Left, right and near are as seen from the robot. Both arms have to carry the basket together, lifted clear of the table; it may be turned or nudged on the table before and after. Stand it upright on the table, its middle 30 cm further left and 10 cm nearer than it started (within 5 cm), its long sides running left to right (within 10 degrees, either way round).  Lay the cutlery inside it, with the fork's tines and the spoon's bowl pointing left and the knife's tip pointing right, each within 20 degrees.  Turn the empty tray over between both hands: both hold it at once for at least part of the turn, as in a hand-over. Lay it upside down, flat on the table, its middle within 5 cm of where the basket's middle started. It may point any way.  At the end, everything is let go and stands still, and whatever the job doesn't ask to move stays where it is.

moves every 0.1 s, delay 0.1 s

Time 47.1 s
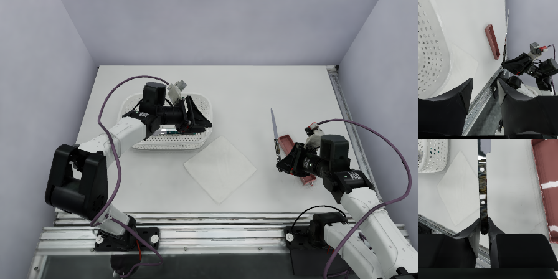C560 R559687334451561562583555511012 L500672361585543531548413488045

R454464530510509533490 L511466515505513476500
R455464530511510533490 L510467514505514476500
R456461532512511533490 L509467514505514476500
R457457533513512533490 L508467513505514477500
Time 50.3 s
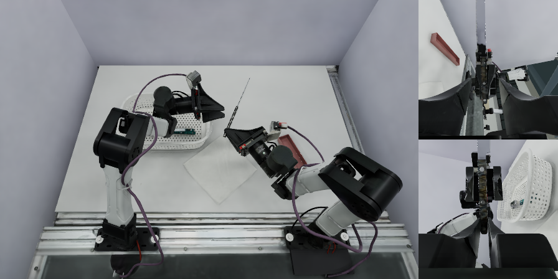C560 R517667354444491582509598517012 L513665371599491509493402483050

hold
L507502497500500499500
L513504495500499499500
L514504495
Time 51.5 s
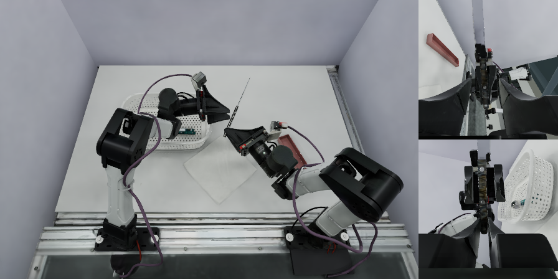C560 R517667354444491582509598517012 L518665369599490508492402481050

L503504499
L507501497
L510500495
L509499495
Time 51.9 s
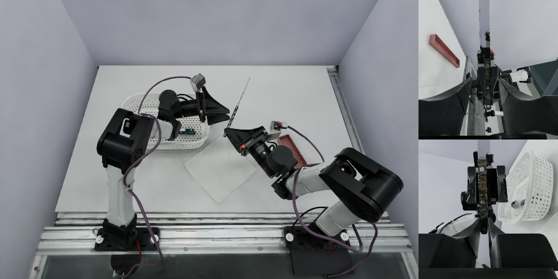C560 R517667354444491582509598517012 L518666369599490511492402482050

L509500494
L509500494
L509500494
L511499494
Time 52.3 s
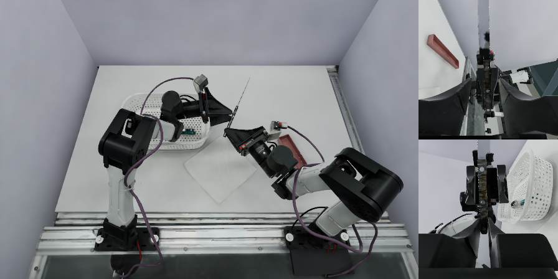C560 R517667354444491582509598517012 L520666368599490511492402482050

L509499494
L506499496
L503499497
L502499498500501501460
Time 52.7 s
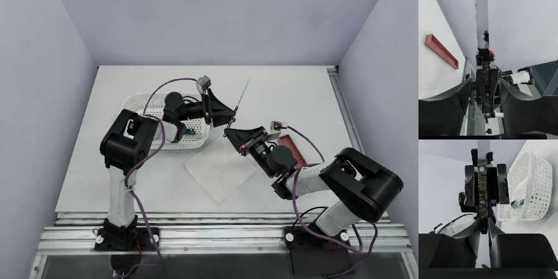C560 R517667354444491582509598517012 L522666367599489510491402482050

L502499498499501501460
L502499498499501501461
R500497500 L501499498499501501488
R500497500 L501499498500501501489
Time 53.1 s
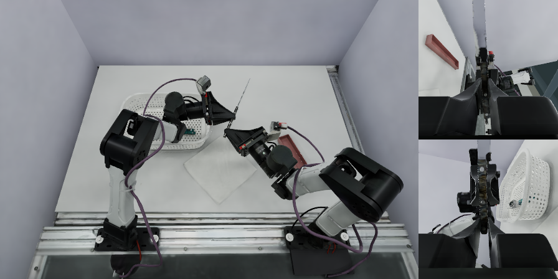C560 R517668354444493583510598515012 L522666368599490511492402482012

R500496500 L501498498500501500489
R500496500 L501498498501501500489
R500496500 L501497498
R500496500 L501497498
R500496500 L501497498
R500496500 L501497498
R500496500 L501497498
R500496500 L501497498
R500496500 L501498498
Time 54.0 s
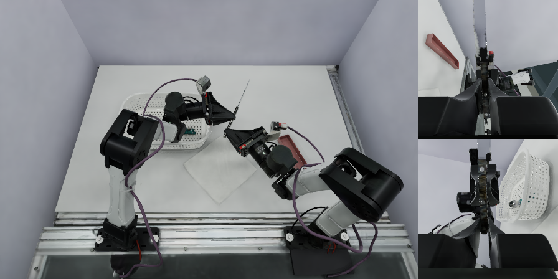C560 R517668354444493583510598515012 L523667368599490511492402483012

R500496500 L501498498
R500497500 L501498498
R500497500 L501498498
R500497500 L501499498
R500498500
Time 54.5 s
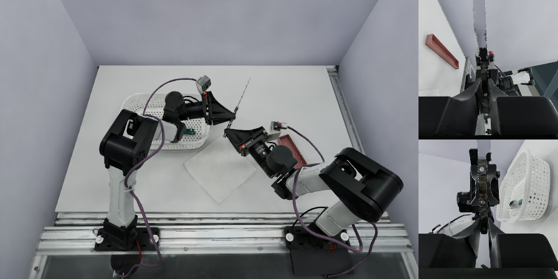C560 R517668354444492583510598516012 L523666368599490511492402482012

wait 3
R500499500500499501534
R500498500500500501534
R500499500500500501530
R500511501496500497500 L496500504
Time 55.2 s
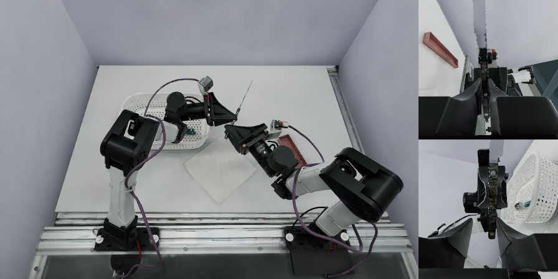C560 R517663354444486582506598521045 L525666365599490508492402482012

R500515501495500496500 L493500508
R500515501495500496500 L494500507
R500515501495500497500 L495500505
R511515494495500497500 L483500510
R523514487495500497500 L472501515501499501490
R534516483496499492505 L463503517506502505490
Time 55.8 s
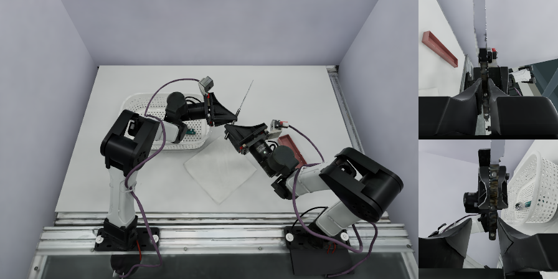C560 R517664354444487582507598520045 L523666366599491508492402482012

R542514483497498489505 L461504516511505509490
R540516491497496482506 L466505512516509512490
R535525494495494475500 L470503509520511514490
R528537495492491469500 L471501505522513515490
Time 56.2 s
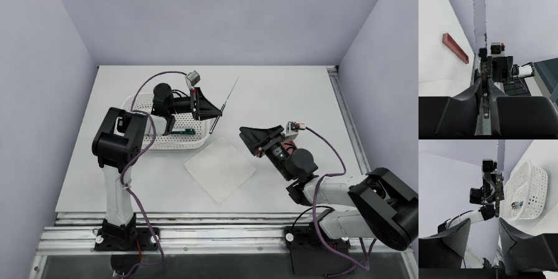C560 R530662351444489582512597522050 L511669373600498507500403474012

R525545495490490466500 L469500503523513516490
R524546496489489466500 L467504500522513516490
R524542496490489466500 L464510498521513518490
R526539495491489467506 L459513496521514519490
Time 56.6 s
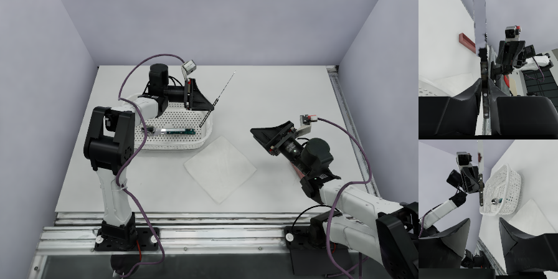C560 R540667352440507580536591520051 L504669378600510501509412454012

R527537493491489468506 L454516495522515521490
R528536492492489468507 L450522495523516523490
R529534492492490469500 L446530492522516525490
R530532492493490469500 L443531490522517527490
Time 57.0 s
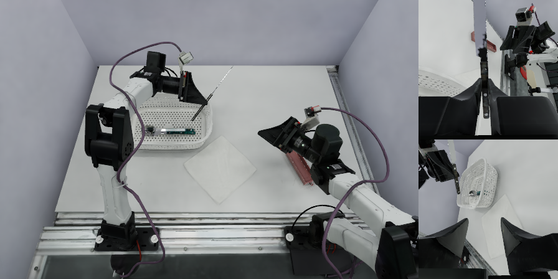C560 R548672353440527575559579519058 L498668383598521499516424437012

R531531492493490469500 L442528488523518527490
R532531492493490469500 L443524486523518527490
R533533492492490469500 L447522485521518525490
R534533492492490470506 L454522485516516523490
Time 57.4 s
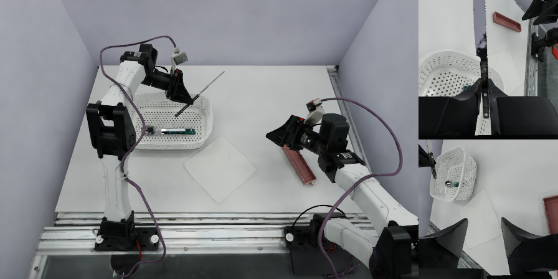C560 R557676354445544571577560523059 L485672387590543499524448418012

R536531493492491470506 L462520490513514520490
R537530494493492470507 L465520496513513519490
R538528494493492469500 L465519500513512518490
R539527494493493469500 L463517503513512518490
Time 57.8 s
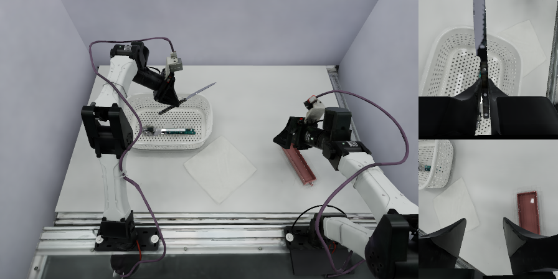C560 R565682354453560565588540528066 L473676387580560499521472406012

R540526494493493469500 L463515506514511518490
R541528495494494469500 L463515507514512518490
R541530495494494470500 L464518507514512518490
R534538495494495476500 L469525508513511518490
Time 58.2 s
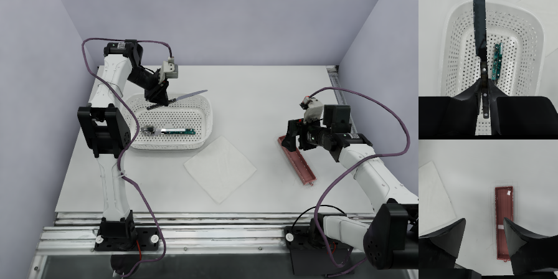C560 R574687355466572560593516533067 L463679390568573503514491401012

R526543496495497482500 L473532508512511517490
R518535495496498488500 L484536506509508514490
R513527494497499493500 L493532507508506511490
R509514497498500495500 L502528507506504508490
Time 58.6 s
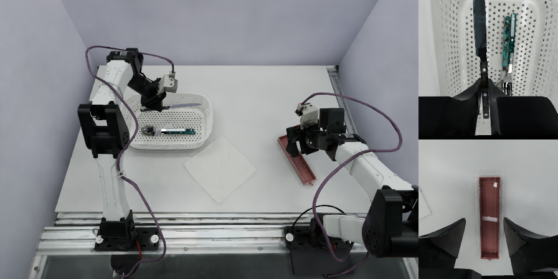C560 R580696354475579557593503537067 L455692392557582503506500400012

R507509498499501497500 L507525506505503506490
R507510496498501497500 L509517504504502505490
R506511496498501498500 L510517501502502503490
R505510495497501498500 L508515499
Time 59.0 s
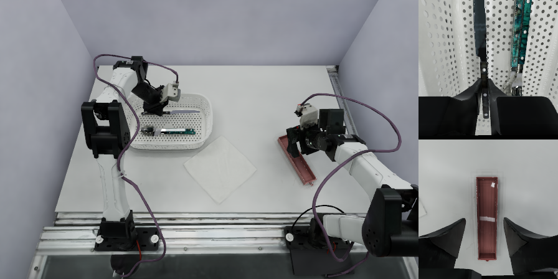C560 R581696355477578558593500537067 L455702394551586505503504400012

R504509495 L507514498
R502505497 L506515496
R500502498 L506511495
L507511494
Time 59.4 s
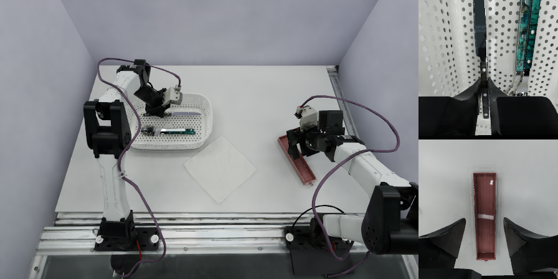C560 R582699354479580556593499537067 L455706395550586507503507400012

L507512492497500500490
L507513492496500500490
L507513492496500500490
L507511492496500500490
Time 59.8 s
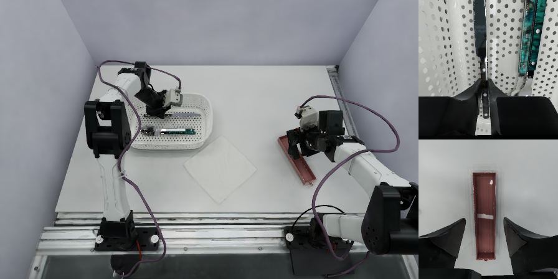C560 R582699354479580556593499536067 L455708395550586508503508400012

L507511491495500500490
L506510489495500500490
L507509489495500500490
L507509489495500500490
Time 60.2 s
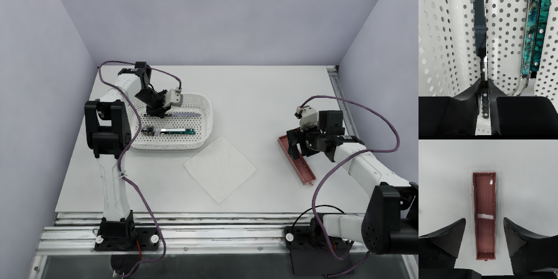C560 R582699354479580556593499536067 L455709396549586509503509400012

L507508489494500500490
L506506491495500500490
L504505492496499500517
L501505495497499500517
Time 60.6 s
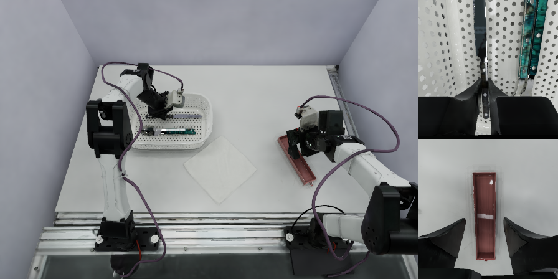C560 R582699354479580556593499536067 L457709395549587508502508400012

L499505495497499500516
L499503497
L499503498
L499502498
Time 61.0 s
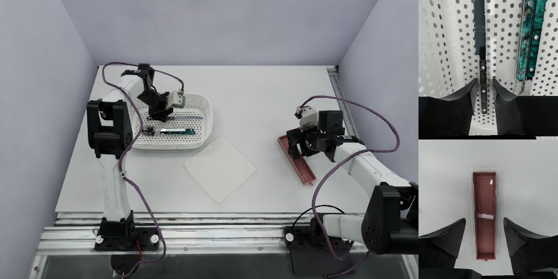C560 R582699354479580556593499536067 L457710394549587507503506400027

L499502498
L499502499
hold
hold
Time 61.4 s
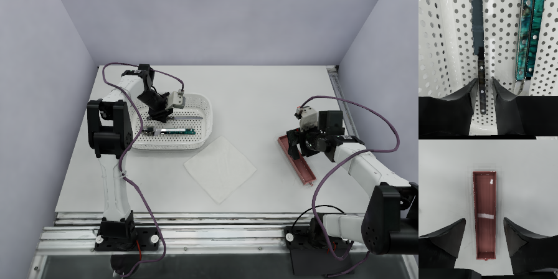C560 R582699353479580556593499536067 L457710394549587506503505400027

hold
hold
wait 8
R500506500 L500484503
R500511500 L501469505
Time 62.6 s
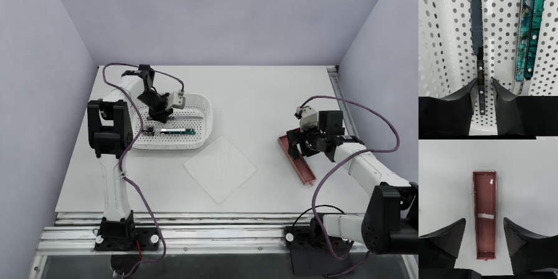C560 R582699353479580556593499536067 L457711393549587505503505400027

R500512500 L501467506
R500514501 L498461502501500498500
R500513503 L494462493499500497500
R500513505504500500500 L493458489498500495500
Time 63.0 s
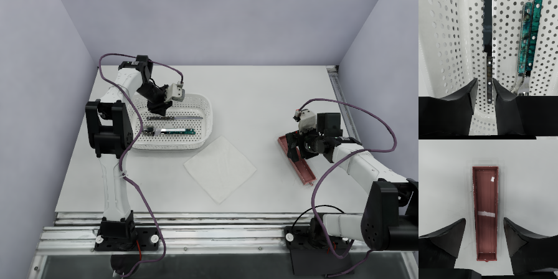C560 R582702352479582553593500536067 L457702396549587507503507400027

R500509504503500500500 L494448490500499493500
R500504505504500500500 L495442490500498490500
R500499506504500500500 L496441488500497489500
R500499506504500500500 L508444486496495486500
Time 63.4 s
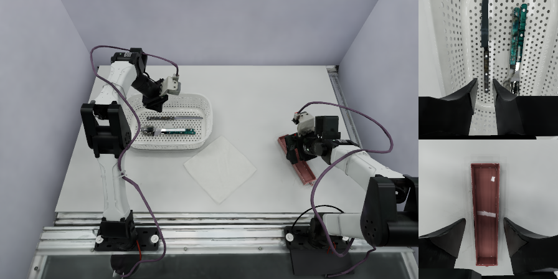C560 R582705352479582554593500536067 L455691395552585506505504400027

R500500504 L518450483492492482500
R500500503 L527461481488490480508
R500500502 L532474480483487478508
R500505502 L535483481481486478509
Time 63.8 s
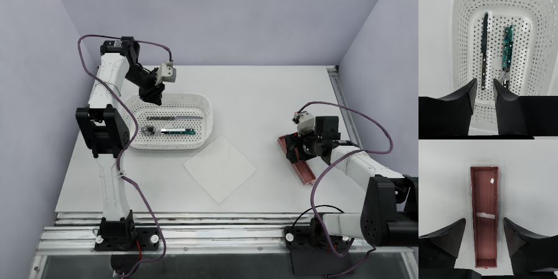C560 R582705353479581555593500536067 L458679392562578507511500401032

R500511502 L538484485482486477500
R500516501 L539485486482486477505
R500520501 L540482489484486477500
R500512502 L541474492487486477506
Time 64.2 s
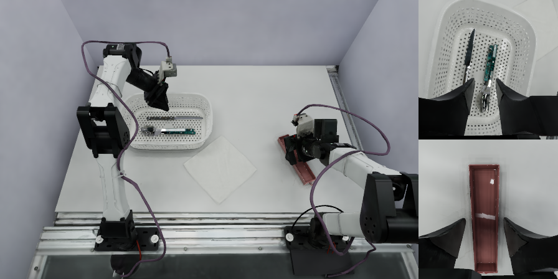C560 R582709353479581555593500536067 L465680387573568500523475406039

R500505504 L541467493489486477500
R500499505502500500460 L541461495490486477506
R500498504501500500460 L540459496491487477500
R500499501500500500460 L540460497491487476505
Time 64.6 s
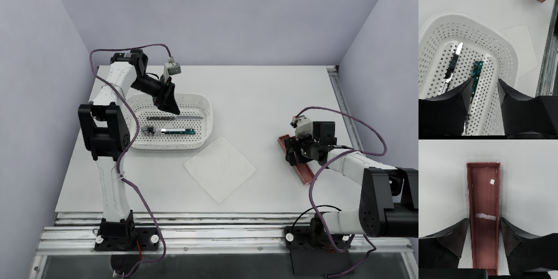C560 R582711353479580556593499536046 L476679383584554501532452418047

R500500501500500500460 L539462497490487476500
R500500501500500500460 L538462498490487476506
R500500501500500500460 L538460500491488476500
R500485501 L536458501492489477506
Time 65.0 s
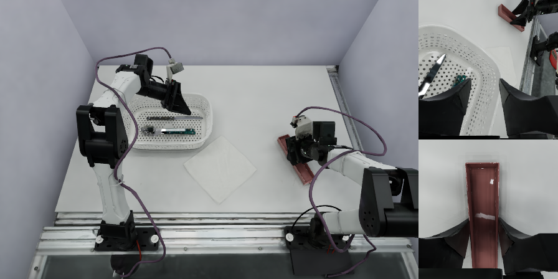C560 R582711353479580556593499536046 L485677380591541506534433434053

R499470501500500501490 L535458501493490478500
R499466501 L527459503497492481500
R494456507500502507490 L526459502498492481500
R488455509498505513490 L526458501498492481500
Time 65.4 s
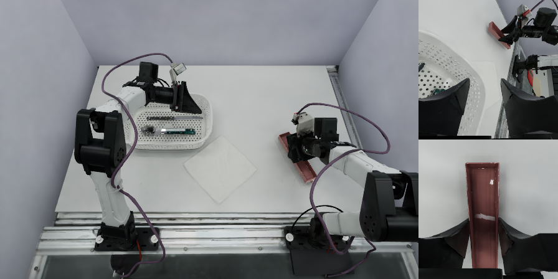C560 R582706354479580556593499536046 L493676380595530512532421447056

R488465506495505514490 L522460499500494484500
R485468506494506518490 L525458498499493483507
R482472506493507522490 L527457499498491482507
R479471509491508525490 L529459496495489481508
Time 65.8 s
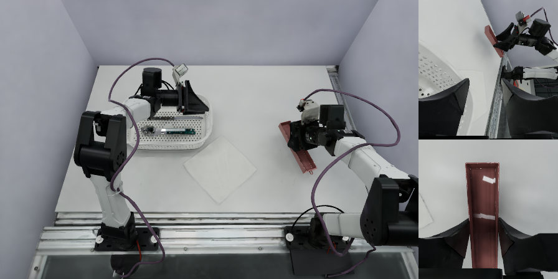C560 R579695359472577558594510531046 L499673379597519517525412459060

R476468512492509527490 L530459497494487480500
R475466514492509528490 L530456498494485480505
R475465513493509529490 L529457499494484479500
R475464514492509529490 L528458499493483479506
